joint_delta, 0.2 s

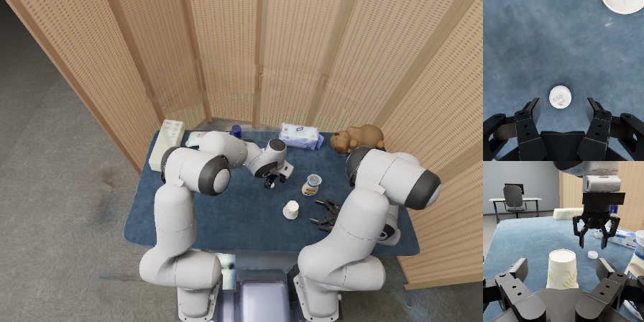R joints -10 25 -40 -157 68 82 132, 273 -264 119, 41 90 -15, 91 -41 1, 85. L joints -6 32 -30 -121 28 147 20, 460 -89 46, 0 0 -100, -86 51 0, 56. Camera -128 38 1174, 54 2 -84, 0 -100 -2

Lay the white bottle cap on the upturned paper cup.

R500500500500500500499501 L480535524519518515482501
